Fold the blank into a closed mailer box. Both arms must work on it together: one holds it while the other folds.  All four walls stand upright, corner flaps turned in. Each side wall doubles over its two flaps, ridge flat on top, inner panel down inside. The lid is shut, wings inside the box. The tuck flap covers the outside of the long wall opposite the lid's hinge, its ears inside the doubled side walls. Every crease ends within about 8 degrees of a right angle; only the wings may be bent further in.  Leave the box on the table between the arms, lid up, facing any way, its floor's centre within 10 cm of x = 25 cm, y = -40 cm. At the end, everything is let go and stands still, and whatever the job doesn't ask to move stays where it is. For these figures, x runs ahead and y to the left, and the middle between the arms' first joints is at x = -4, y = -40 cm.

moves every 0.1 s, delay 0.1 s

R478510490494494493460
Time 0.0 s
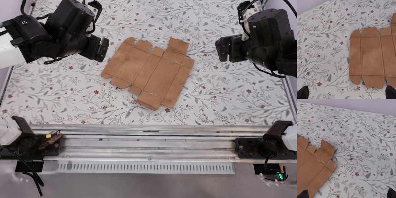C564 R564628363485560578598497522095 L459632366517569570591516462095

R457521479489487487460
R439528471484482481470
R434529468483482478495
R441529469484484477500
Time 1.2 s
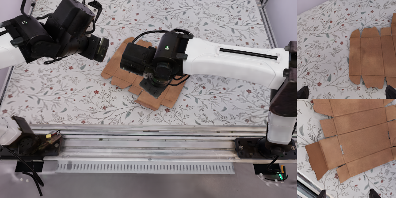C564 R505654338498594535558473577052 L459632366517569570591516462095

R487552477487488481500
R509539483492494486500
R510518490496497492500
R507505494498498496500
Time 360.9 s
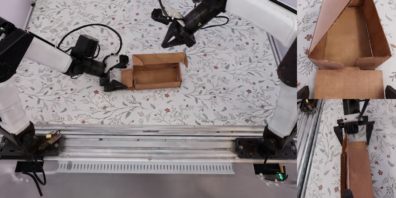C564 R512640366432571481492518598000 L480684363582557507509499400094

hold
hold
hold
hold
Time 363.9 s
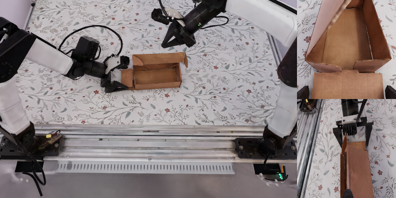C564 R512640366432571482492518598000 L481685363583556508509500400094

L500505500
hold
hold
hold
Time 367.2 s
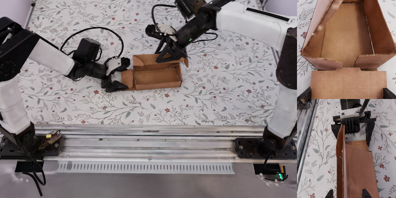C564 R508653364431570483492517598035 L481687363582557508510500400081

R500503500
R500503500
R500502500
R500502500
R500502500
R500502500
R500502500
R500502500
hold
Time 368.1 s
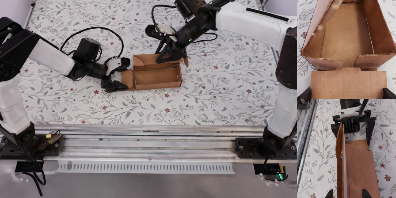C564 R508653364431571482493517598035 L481687363582557508510500400081

hold
hold
hold
R498499499504499500471
R497499497507498501471
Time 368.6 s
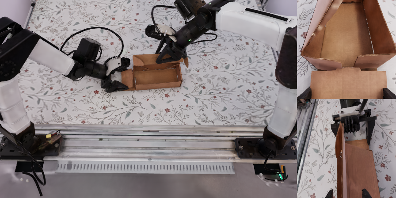C564 R508654364432571482493518598030 L481687363582557508510500400081

R497499498506498501481
R498497500506499502500
R498490506507500503500
R498489507507500503500
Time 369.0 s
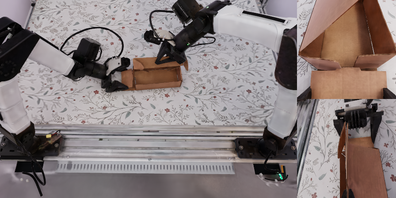C564 R508657362434572481491518598002 L481687363582557508510499400081

R498487508506500503500
R498486509506500503500
R498484512506500503500
R498482515505500503500
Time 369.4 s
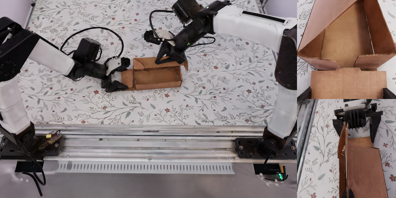C564 R508657362434572481492518598002 L481687363582557508510499400081

R497479519505500503500
R497480520503499503500
R499487519
R501490519
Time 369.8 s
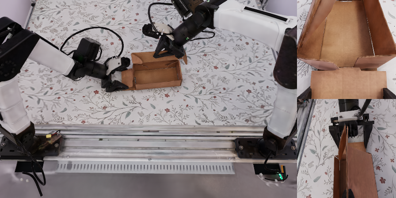C564 R506652366433572485491513599002 L481687363582557508510500400081

R501491519498499502500
R501492519497499502500
R501493520496499502500
R502494518496499502500
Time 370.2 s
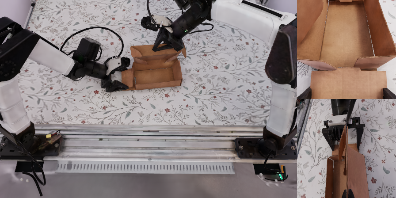C564 R505650372433573485491512599002 L481687363582557508510500401081

R502496517496499502500
R502497515496499502500
R502497510496499502500
R503498509496499502500
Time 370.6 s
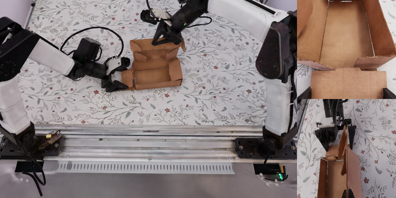C564 R505649377433573485492513599002 L481687363582557508510500401081

R503498508496499502500
R502498508496499502500
R503499509496499502500
R503499509496499503500
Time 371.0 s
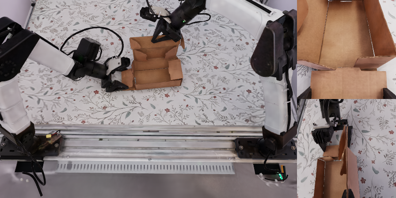C564 R504649380433573484492514599002 L481687363582557508510500401081

R503499507496499503500
R503500507496499502500
R503500506496499502500
R502499504497499502500
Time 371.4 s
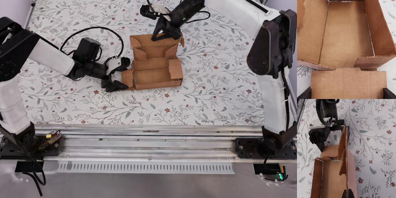C564 R504649382433572484492515599002 L481687363582557508510500401081

R503499502497499502500
R503499501497499502500
R503499501497499502500
R503499501497499502500
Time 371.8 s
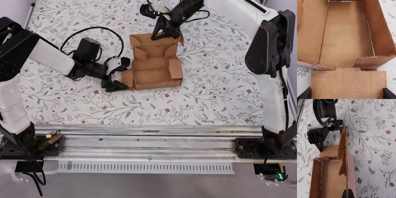C564 R504650383433572484492515599002 L481687363582557508510500401081

R503499501497499502500
R502499500498499502500
R501498500
R500497499
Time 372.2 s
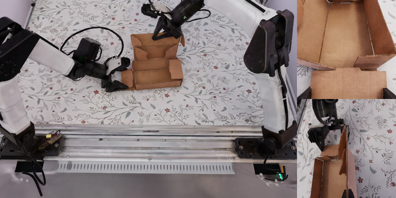C564 R505650383433571481491517598002 L481687363582557508510500401081

R499497499
R499498500
R499498500
R499498500
R499498500
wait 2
R500498500500500500512
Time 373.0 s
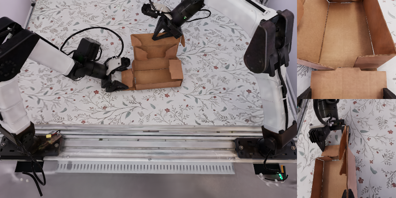C564 R505650383432571481491518598002 L481687363582557508510500400081

R500499500500500500512
R500499500500500500509
hold
hold
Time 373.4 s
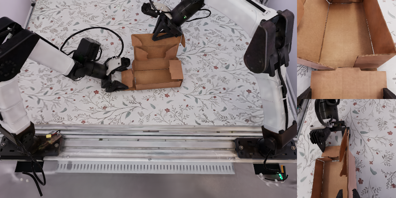C564 R505649383432570481490517598013 L481687363582557508510500400081

hold
R500495501
R500489501
R500482502
R501482501
R503484500498500498500
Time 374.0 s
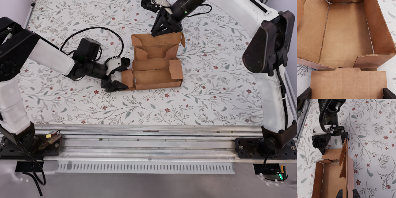C564 R504643384430570483490515598013 L481687363582557508510500400081

R504487499496500497500
R502496493496506495500
R500503489497511494500
R499510484497516492500
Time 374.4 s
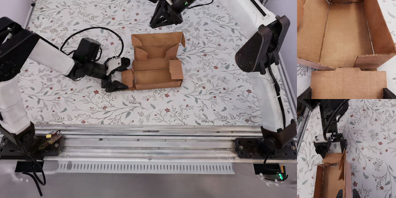C564 R503639385430570483491516598013 L481687363582557508510500400081

R493494489505520494500
R487482493510521495500
R486482495511522496500
R488490500510520496500
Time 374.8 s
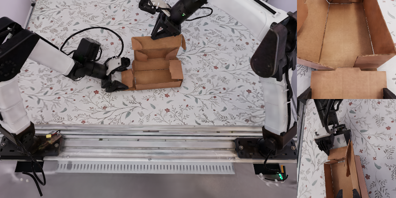C564 R503642378435575489507520598013 L481687363582557508510499400081

R492499503508518496500
R494506507507513498500
R496509508507510499500
R497507507507507500500
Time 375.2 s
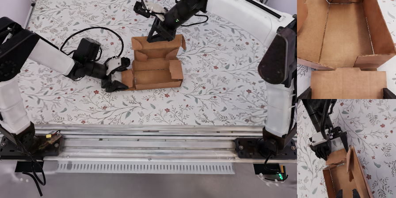C564 R501645376437578498519518597013 L481687363582557508510499400081

R496502506507505501500
R495496505508503501500
R495492503508503502500
R496494502507503501500
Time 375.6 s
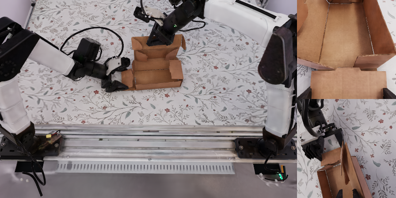C564 R500649377437578500522517596013 L481687363582557508510499400081

R497497502506503501500
R496497502506502501500
R496497503506502501500
R497496502506502500500
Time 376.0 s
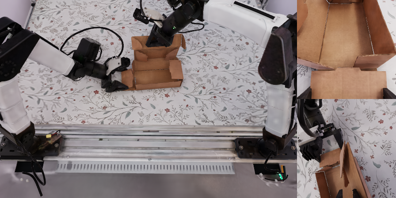C564 R500651377437578501522517596013 L481687363582557508510499400081

R497495501506502500500
R498495501505502500500
R498495501505502500500
R499494501505502500500
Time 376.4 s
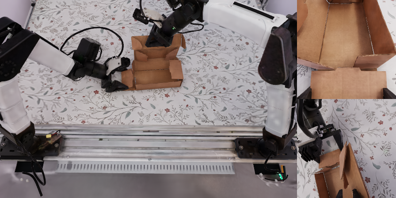C564 R500651378437577502522516596013 L481687363582557508510499400081

R499494501505502500500
R499494501505502500500
R499492501504502500500
R499491502503501501500
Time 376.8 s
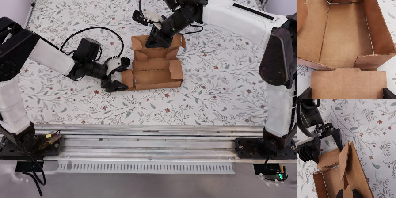C564 R499651377437578504523514596013 L481687363582557508510499400081

R500495502
hold
R500502501
R500502500
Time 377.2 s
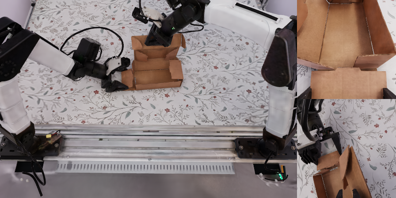C564 R499649378437577506524511596013 L481687363582557508510499400081

R500502500
R501502500
R500502500
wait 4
R500502500495501500500
R500503499490501501500
R500503498485502502500
R498505496481501502500
R501510495478502501500
R503512495477502501500
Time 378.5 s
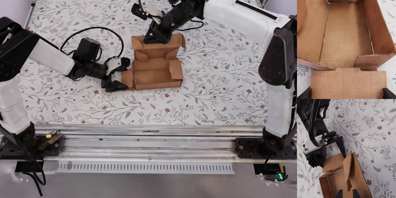C564 R498647377435576501524519595013 L481687363582557508510499400081

R503511492476502501500
R502508491476501501500
R501507492482501501500
R502508493486500501500
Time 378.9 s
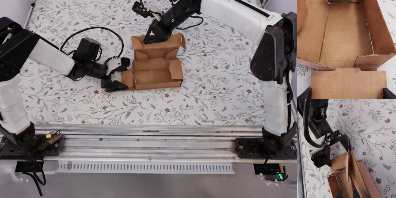C564 R498647377434574491526535590013 L481687363582557508510499400081

R503509493490500500500
R503508495492500500500
R503509496493500499500
R503509497494500499500
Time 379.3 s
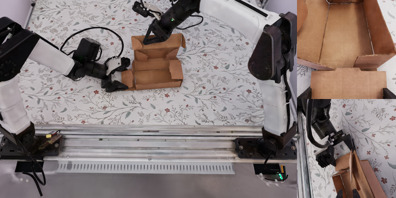C564 R497647376433573487526540588013 L481687363582557508510499400081

R503509498494500499500
R502508499496500499500
R501504499
hold
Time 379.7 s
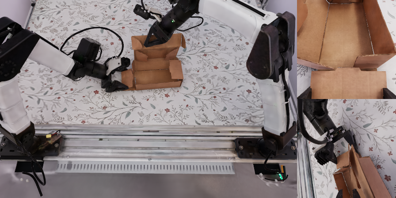C564 R499650376434573483527544586013 L481687363582557508510499400081

R499496500
R499496500
R499496501
R499497501
R499497501
R499498500
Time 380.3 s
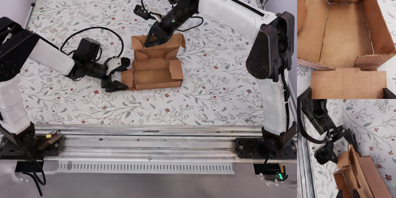C564 R499650376434573483527544585013 L481687363582557508510500400081

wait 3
R497498501
R495498501
R494499501
R493503501
R494507500
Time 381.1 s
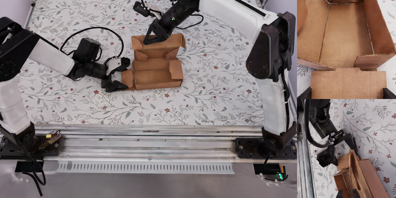C564 R498647377433572485526543586013 L481687363582557508510500400081

R494509500
R494510499498500498500
R493510498498500498500
R494509497498499498500
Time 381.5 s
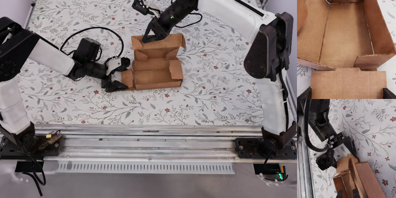C564 R496647378432572485527543586013 L481687363582557508510500400081

R495509496498499498500
R496510496498499498500
R497510495498499497500
R497510495498499497500
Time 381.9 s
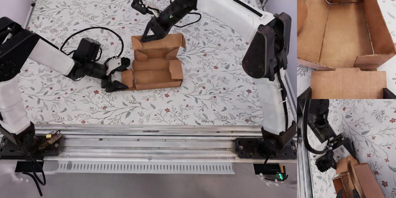C564 R496647378432572485527543586013 L481687363582557508510500400081

R497510495498499498500
R497509495
R499507497
R500505499
